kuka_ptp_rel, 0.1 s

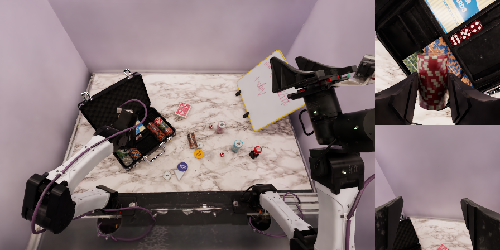R joints 6 47 86 -14 -9 19, 218 -240 580, 87 26 42, 38 -89 -24, 83. L joints -23 69 45 -41 -22 -21, 248 261 87, 51 20 -84, 10 -98 -17, 40. Camera -135 12 889, 51 -3 -86, -2 -100 2

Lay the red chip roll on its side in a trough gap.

L: PTP_REL {A1 1.91, A2 1.68, A3 1.17, A4 -0.38, A5 -1.19, A6 -2.00}
L: GRIP(29.4)
